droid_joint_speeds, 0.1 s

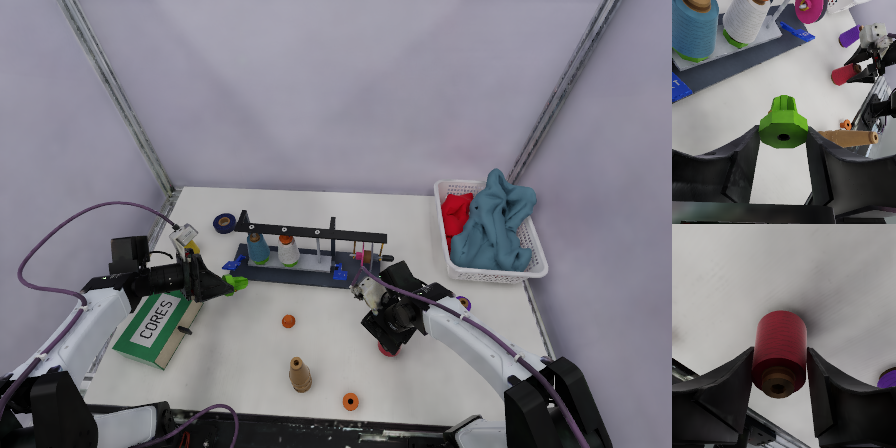R joints 28 82 51 -42 -9 -22, 230 -175 60, 19 26 -95, 79 -62 -1, 52. L joints 12 74 48 -25 62 10, 293 217 170, 47 -80 -37, -56 -60 58, 47. Camera -73 -54 849, 63 3 -77, 5 -100 0

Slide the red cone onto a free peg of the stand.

[-0.15, -0.32, -0.02, 0.13, -0.45, 0.32, 0.87, -0.36, -0.73, -0.57, 1.21, 0.08, -0.77, 0.96]
